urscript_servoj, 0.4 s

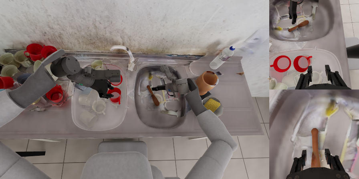R joints 50 49 -59 -77 76 58 4, 533 -222 98, 32 36 -88, 39 -89 -22, 43. L joints -119 47 105 -100 -65 44 -60, 392 58 372, -1 -55 -84, -100 -1 2, 32. Camera 135 2 1046, 37 -7 -93, -1 -100 8
servoj([0.8805, 0.8485, -1.0376, -1.3389, 1.3244, 1.0208, 0.0640]) # right
rq_move(103) # right
servoj([-2.0778, 0.8178, 1.8408, -1.7388, -1.1404, 0.7681, -1.0418]) # left
rq_move(142) # left

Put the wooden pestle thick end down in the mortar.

servoj([0.9013, 0.8225, -1.0840, -1.3194, 1.3945, 1.0091, 0.0050]) # right
rq_move(102) # right
rq_move(141) # left
